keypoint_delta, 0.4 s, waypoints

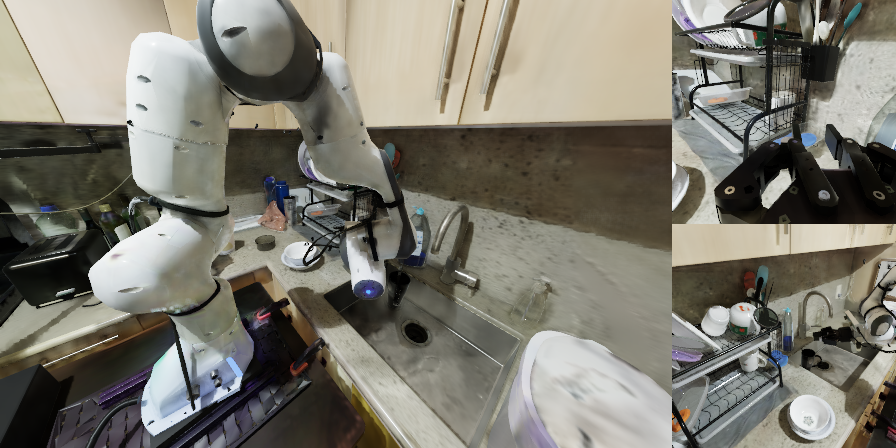R 129 347 680, 14 6 99, 99 -4 -14, 34. Camera 561, 0 42 91, 100 -1 0

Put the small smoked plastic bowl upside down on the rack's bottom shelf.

R379497580439534483448531511
